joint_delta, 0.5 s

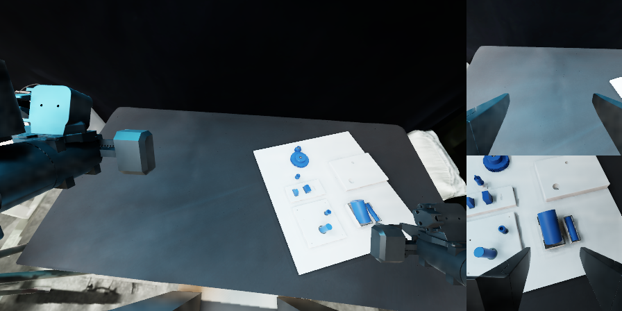R joints -25 60 41 -38 -15 -22, 259 -321 117, 59 1 -81, 3 -100 1, 50. L joints 0 70 74 -44 1 0, 352 243 282, 77 -2 -64, -2 -100 0, 85. Camera 159 27 541, 54 3 -84, 4 -100 0

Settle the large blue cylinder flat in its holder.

R508716576540460346496 L500500500500500500501
